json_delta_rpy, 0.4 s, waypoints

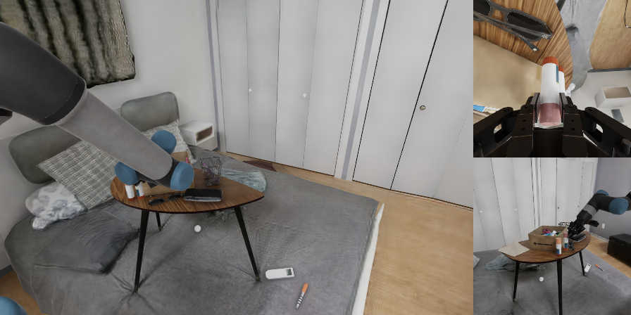R 621 101 107, 35 60 -72, -87 50 0, 24. Camera -145 -395 572, 90 14 -41, 14 -99 -2

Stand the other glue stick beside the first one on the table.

{"arm": {"position": {"x": -2.1, "y": 0.8, "z": -10.7}, "rotation": {"roll": 0.0, "pitch": 0.4, "yaw": -0.2}, "grip": 0.00}}
